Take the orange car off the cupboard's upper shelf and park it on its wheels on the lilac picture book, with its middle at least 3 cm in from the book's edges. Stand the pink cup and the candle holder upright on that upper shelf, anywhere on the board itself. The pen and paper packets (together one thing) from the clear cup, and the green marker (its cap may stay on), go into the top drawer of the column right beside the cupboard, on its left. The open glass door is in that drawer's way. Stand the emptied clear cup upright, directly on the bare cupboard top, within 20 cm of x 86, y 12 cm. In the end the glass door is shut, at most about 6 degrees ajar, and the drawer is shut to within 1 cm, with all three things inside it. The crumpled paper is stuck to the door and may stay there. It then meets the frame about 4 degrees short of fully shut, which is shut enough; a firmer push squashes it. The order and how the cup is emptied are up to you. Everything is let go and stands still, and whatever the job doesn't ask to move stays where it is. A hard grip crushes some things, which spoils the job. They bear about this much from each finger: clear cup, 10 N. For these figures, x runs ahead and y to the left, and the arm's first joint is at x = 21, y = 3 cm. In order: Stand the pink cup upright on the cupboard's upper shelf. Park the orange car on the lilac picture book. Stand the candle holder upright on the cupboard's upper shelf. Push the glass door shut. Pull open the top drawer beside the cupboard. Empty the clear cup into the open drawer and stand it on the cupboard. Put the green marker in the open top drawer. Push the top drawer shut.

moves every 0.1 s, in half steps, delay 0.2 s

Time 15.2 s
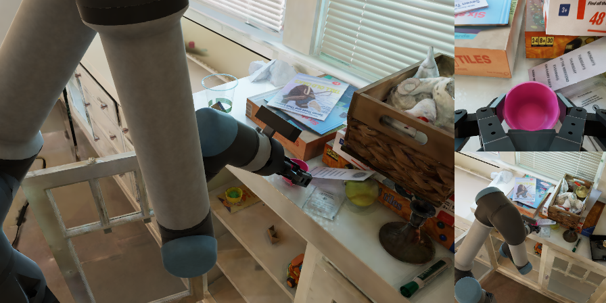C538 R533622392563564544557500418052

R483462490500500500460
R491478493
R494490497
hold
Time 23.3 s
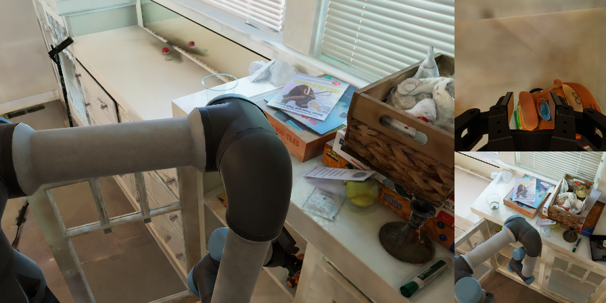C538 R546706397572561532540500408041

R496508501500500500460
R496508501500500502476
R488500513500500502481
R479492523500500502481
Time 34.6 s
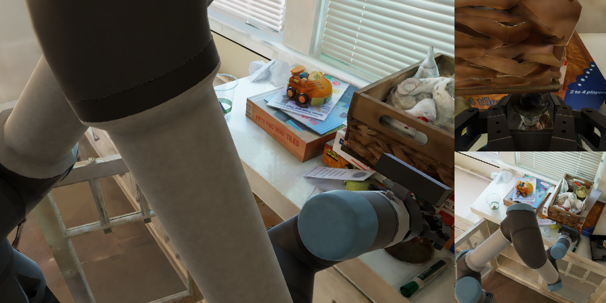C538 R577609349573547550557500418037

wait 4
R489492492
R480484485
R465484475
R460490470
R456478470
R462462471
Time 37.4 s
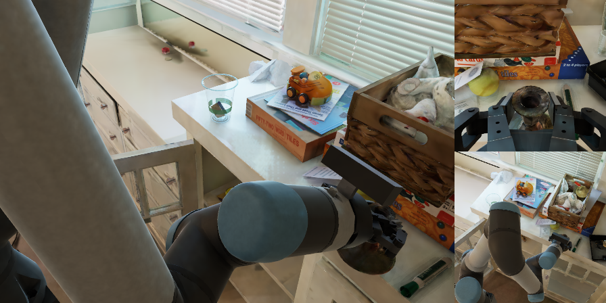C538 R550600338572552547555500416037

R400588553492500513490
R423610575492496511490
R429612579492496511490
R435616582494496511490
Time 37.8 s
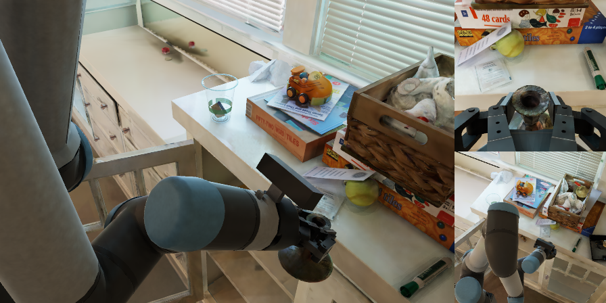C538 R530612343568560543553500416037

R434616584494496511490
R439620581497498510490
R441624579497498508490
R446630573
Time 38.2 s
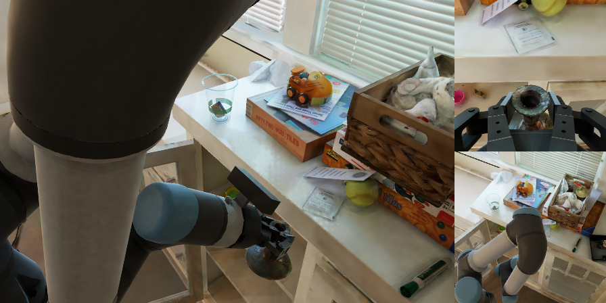C538 R518632357563565542556499417037

R450634570
R457636565500498498490
R462640561503498496490
R466642558505498495490
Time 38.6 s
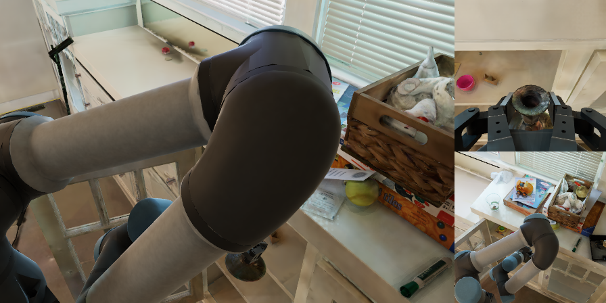C538 R509655370562567542556500417037

R468642558505500495490
R492634559507500493490
R516626563508500489490
R563596559510500487490
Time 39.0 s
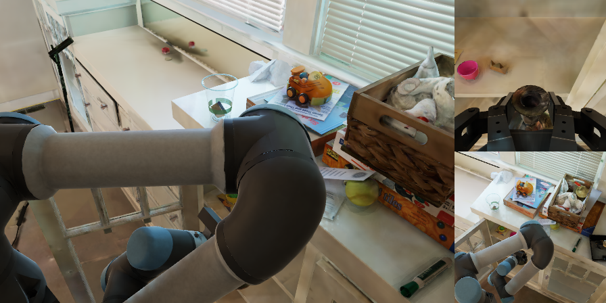C538 R504680381564563544557500418037

R590570554510500485490
R613540545512500485490
R616530542510500485490
R605524542508500489490
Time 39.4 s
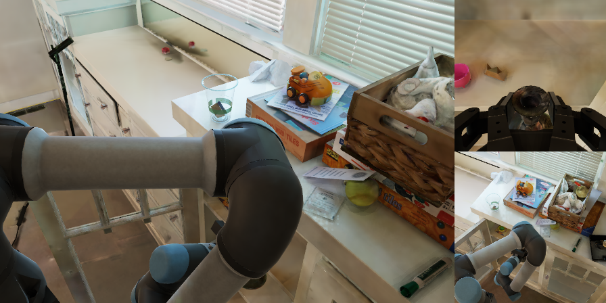C538 R516696391569554547557500418037

R595526545505500493490
R577528547
R567530545
R546530536
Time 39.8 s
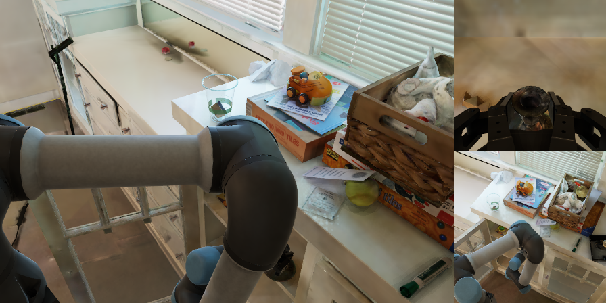C538 R536699399573547550556499417037

R533530527
R510522513
R501514506
R494508501500500502522
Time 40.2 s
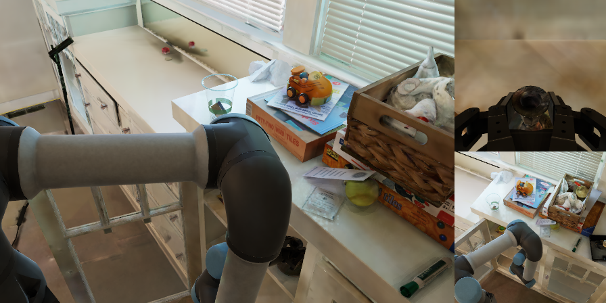C538 R545703405573547550557499418037

R494508499500500502522
R494508499500500502523
R496504499500500500516
R498502500
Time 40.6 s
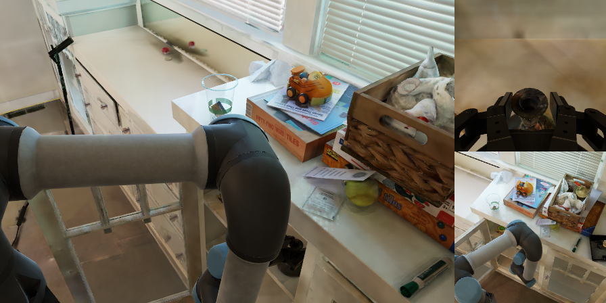C538 R545704406573547550557500418050

hold
hold
hold
R483498490
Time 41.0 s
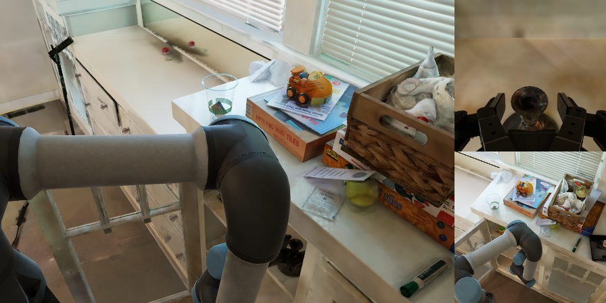C538 R545705405573547550557500417059

R466494479
R435482459500500502500
R414472446497500504500
R390450445492502513500
R381434454487502520500
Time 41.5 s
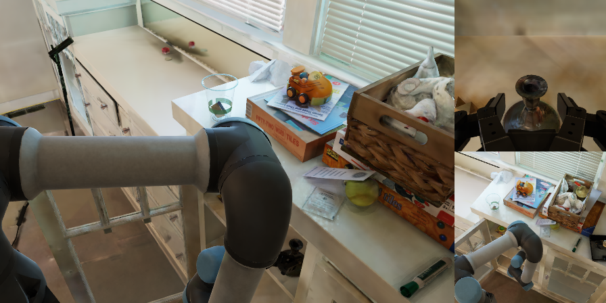C538 R537703401573548550557500418059

R371418469482504528500
R368412476480506528500
R367410496482510526460
R367410511485512522460
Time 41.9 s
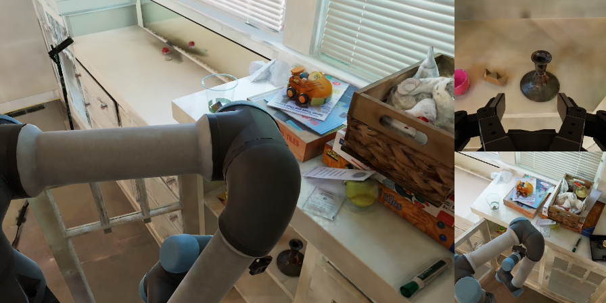C538 R514692393566561544555501417059

R370416537490514517460
R370420553492518513460
R372424568497520510473
R374424570499522510482
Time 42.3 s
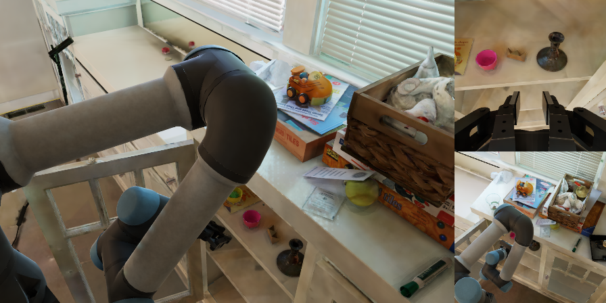C538 R490677396559574533548500412023

R373426572499522508492
R373426572497522508500
R373426574497522508500
R373424574499522508500
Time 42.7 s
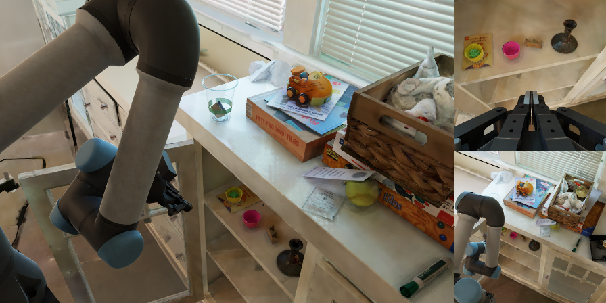C538 R466665409558578523536501407002

R373424574499522508499
R373424574499522508499
R375424576499522508499
R375426578499522508499
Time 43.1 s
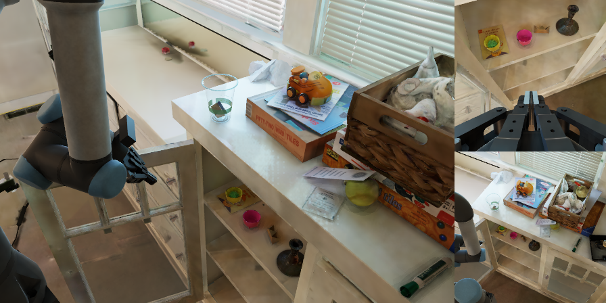C538 R443652421556582513522500403002

R389442592499516506499
R401456606499514504499
R426484619502506502499
R441496623
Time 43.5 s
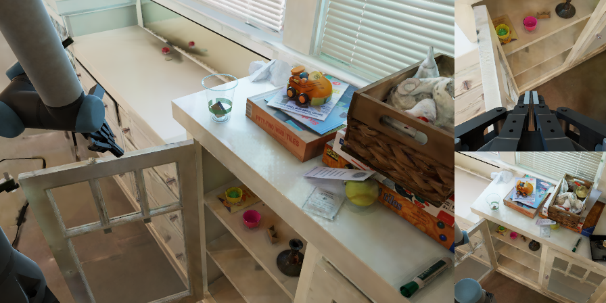C538 R421641436553584505510499401002

R464536602
R473564579
R488590533
R497594508
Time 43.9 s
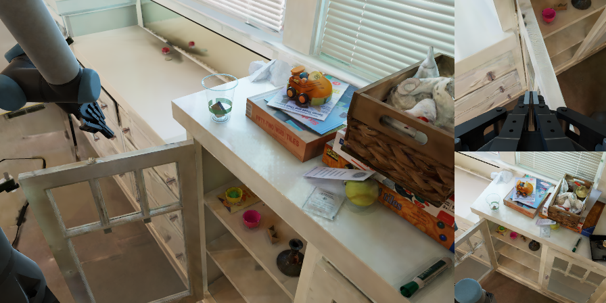C538 R411643456553585504508500400002

R503574490
R505552493
R503522496
R502510500
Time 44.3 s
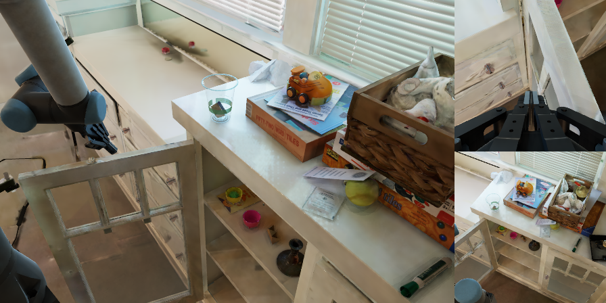C538 R410659458553585504508500400002

hold
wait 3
R508500483
R515500466
R522498440500498500499
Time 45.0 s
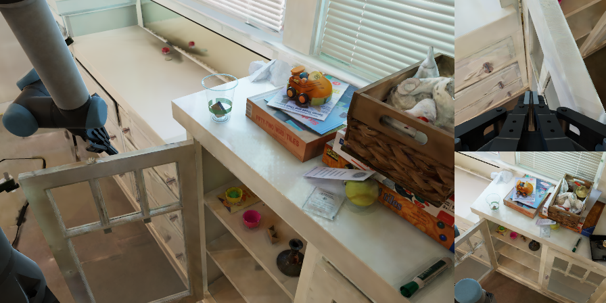C538 R411661457553585504508500400002

R523496432500494500499
R535496416500490500499
R542496409500486500499
R555496406500486500499
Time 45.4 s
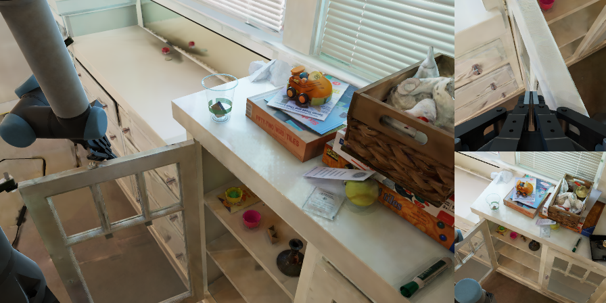C538 R414661447553585505511500401001

R561496409500486500499
R572496417500486500499
R575498419500484500499
R582500428500484500499
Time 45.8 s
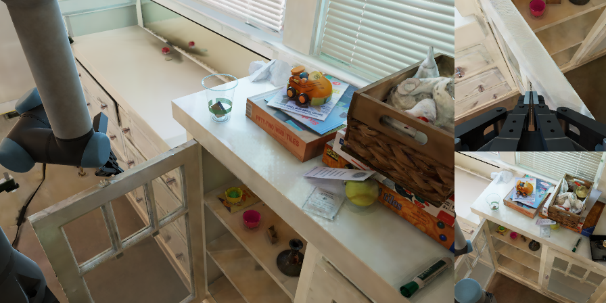C538 R424661431552585510519500402001

R586500431500486500499
R593500440500486502499
R596500446498486502499
R601502457498484500499
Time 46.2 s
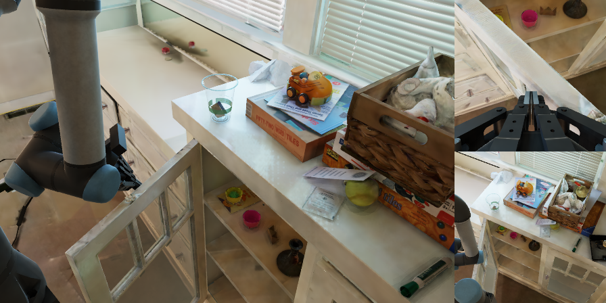C538 R439660418551584516529500404001

R604500463498484500499
R604500474500484500499
R603500481500486500499
R598502491500488500499
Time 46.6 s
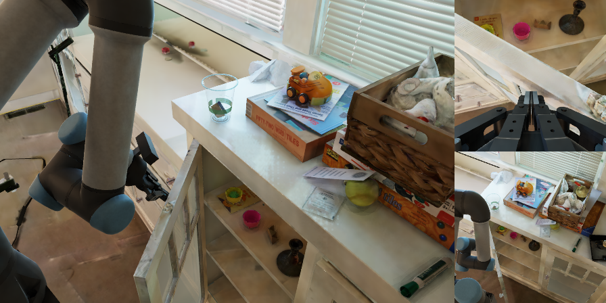C538 R458661411549585520538500407001

R595500497500488500499
R586498505500488500499
R581496511500488500499
R573496516500490500499
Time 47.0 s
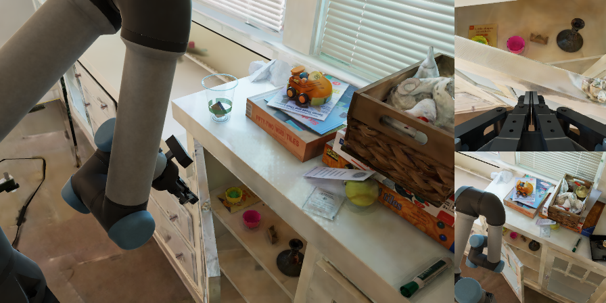C538 R475661409547585524545500411001

R566496517500492500499
R556496518502492498499
R552496519502494498499
R542494516502494498499
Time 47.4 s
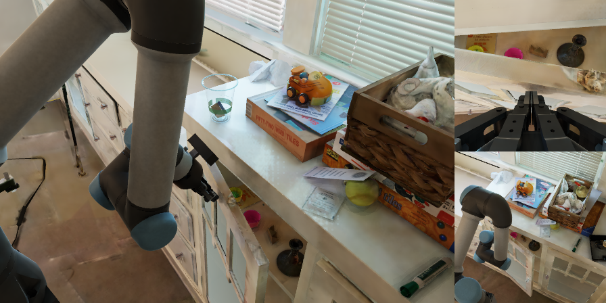C538 R487661411545585526551500414001

R536496515
R527494512500496500499
R523496511
R513494506
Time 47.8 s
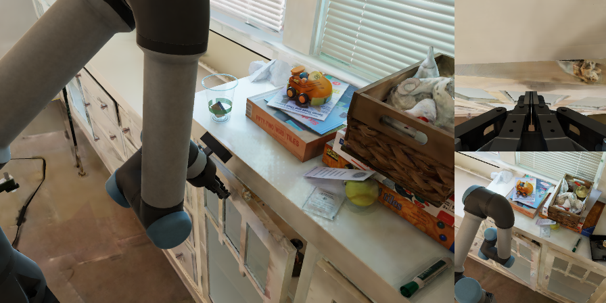C538 R494661414545585528554500416001

R508494503
R504494501
R504496501
R504496501
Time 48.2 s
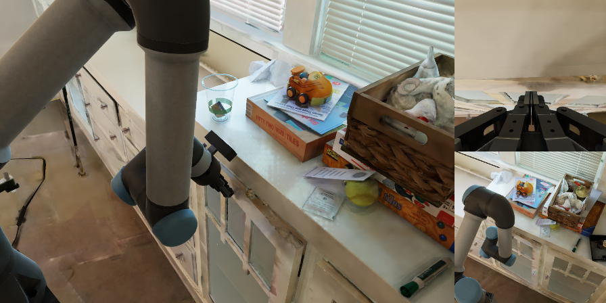C538 R496661415544585529554500416001

R502496502
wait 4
R482502502500498498499
R463506503
R426518512503496496499
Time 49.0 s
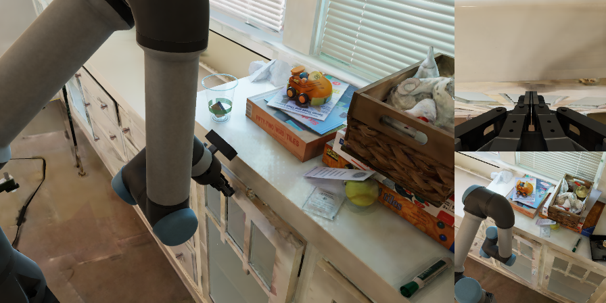C538 R496661415545585529554500416001

R400528523503496496499
R385550549505494495540
R386564570503496494540
R393578589505496495540
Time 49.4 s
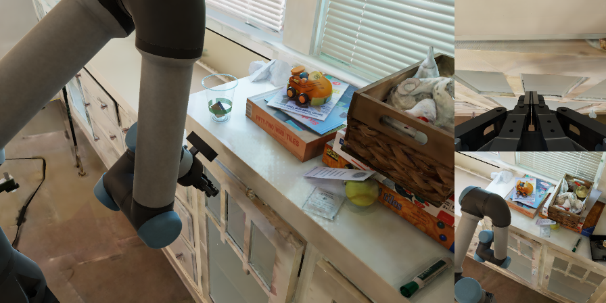C538 R484663419546583532556500417002

R396580597503496494536
R402584602505496495524
R402584602503496494511
R406586602
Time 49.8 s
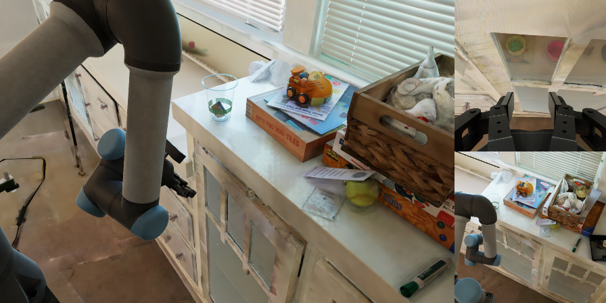C538 R465676435549580535559500419046

R410584603503496496500
R417584608503496496500
R423584611503496494500
R434582614503496496500
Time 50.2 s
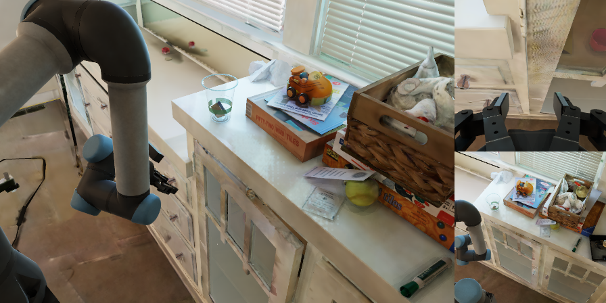C538 R449690455550578538560500420051

R440582615503496496500
R454574605503496496500
R461564594
R476546561500498498500
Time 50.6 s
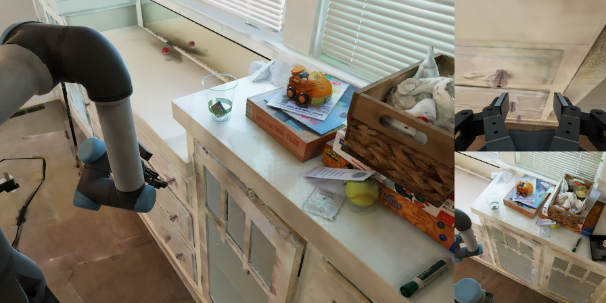C538 R437704476551575541562500422051

R483534540
R492520513
R496512501
R497508494
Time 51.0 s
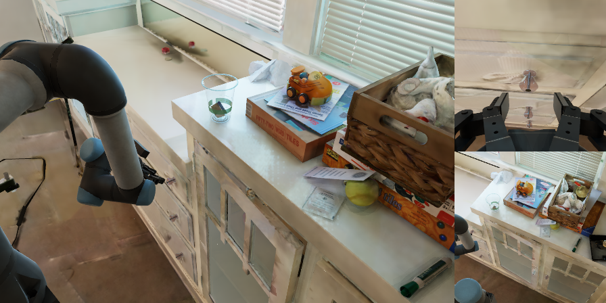C538 R433711488552574542563500422051

R497508494
R497506494
R497508494
R499506496
R498504498
hold
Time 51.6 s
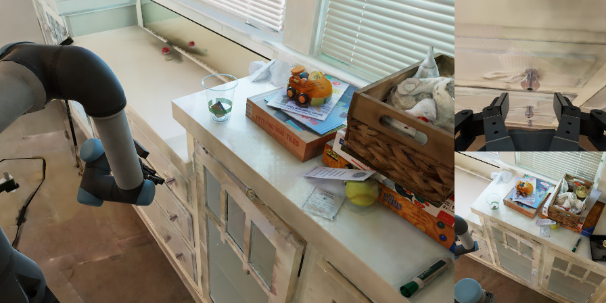C538 R433712488552574542563500423051

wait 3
R507512505500498500493
R515522512500498500493
R525536522500500500494
R529542526
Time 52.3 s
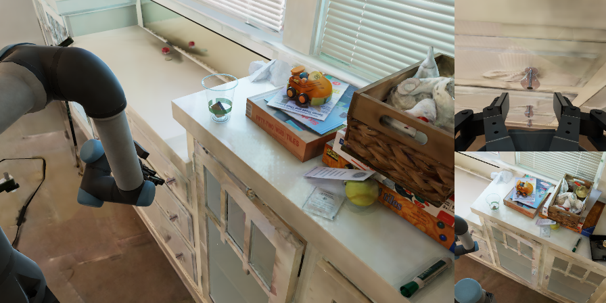C538 R433713488552575542564500423048

R533548527
R533548527
R528538520
R520526517
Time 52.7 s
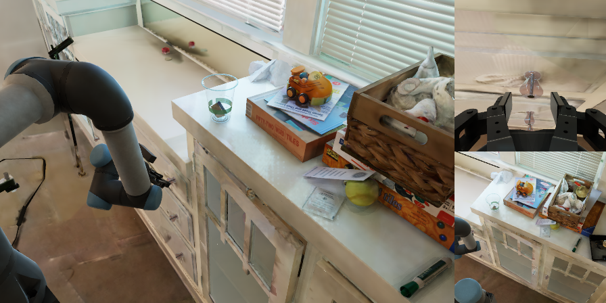C538 R438721493552574542563500423045

R511512508
R507506505
hold
hold
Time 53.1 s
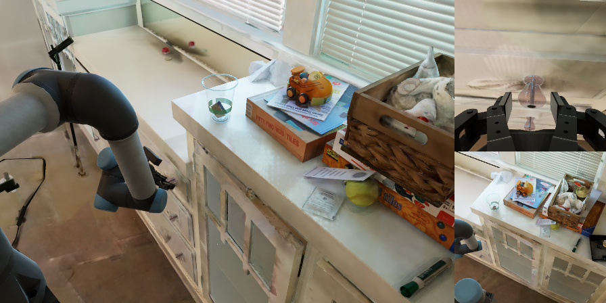C538 R441725495552574542563500423045

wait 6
R500500500500500500486
R500500500500500500486
R500500500500500500487
hold
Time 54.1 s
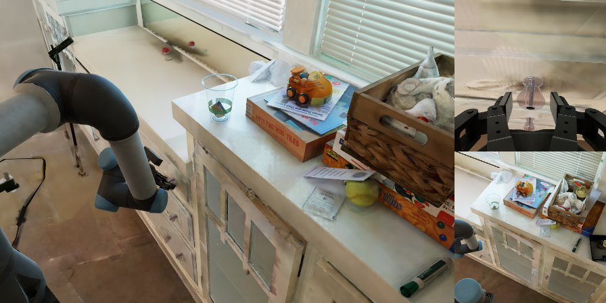C538 R441726495552575542563500423038

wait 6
R500500500500500500495
R500500500500500500495
R500500500500500500495
hold
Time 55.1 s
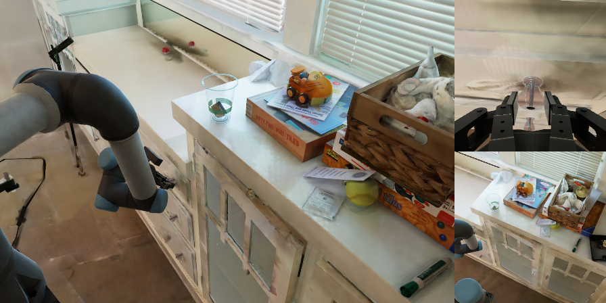C538 R441726495552575542563500423031

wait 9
R485500490
R472498480
R446498463
R430498450
R411498438495500507490
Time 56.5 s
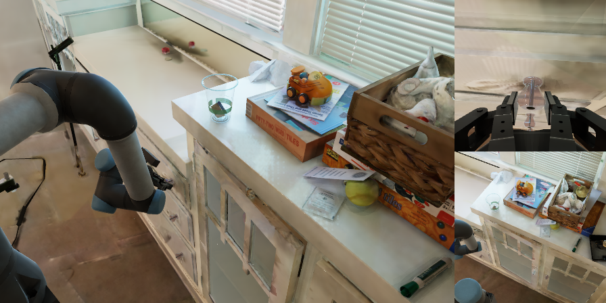C538 R438726493552574542563500423030

R404498433488500515490
R399498428481500522490
R399498428479500523490
R397496428478500525490
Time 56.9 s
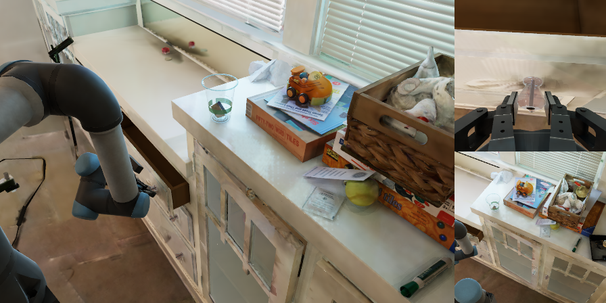C538 R423726483547579539564500423030

R397496428478500525490
R399496428480500526490
R400496430481500524490
R413494440483500522490
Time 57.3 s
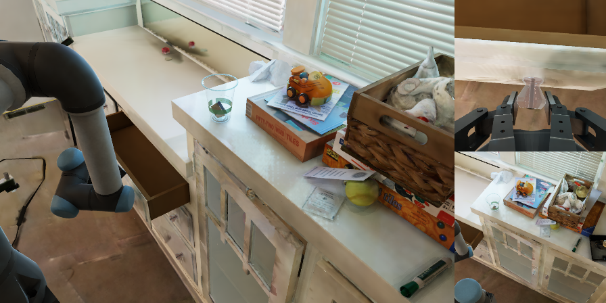C538 R405726470534590528564500423030

R425494446483500518490
R448494463488500513490
R463494473493500509490
R483494488
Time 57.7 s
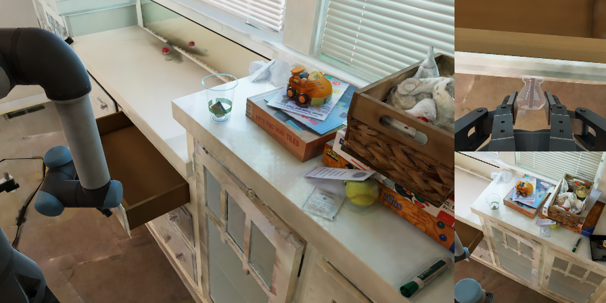C538 R389726459521596518564500423030

R491494495
R498494500500502498517
R500494500500502498517
R500494500500500500517
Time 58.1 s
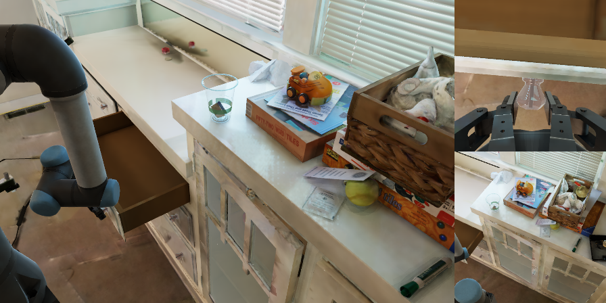C538 R386726457518597516564500423030

R500494500500500500507
R498494502
R500496502
hold
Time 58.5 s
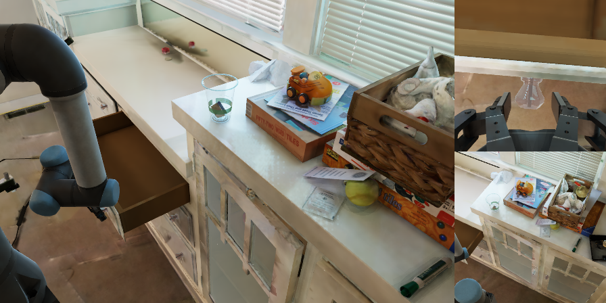C538 R386725457519597515564500423047

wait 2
R498480500
R496462499
R495426495
R493404493
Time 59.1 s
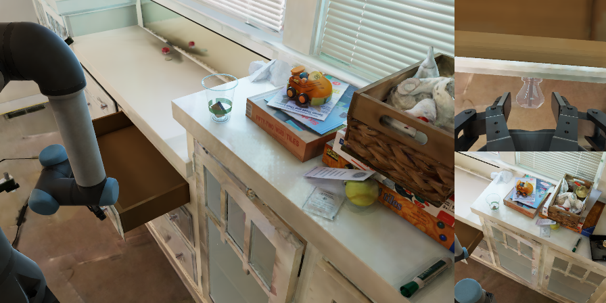C538 R386723457519597515563500423047

R508378487503500496539
R524368487505502493539
R553366481508504487537
R569368479510506485525
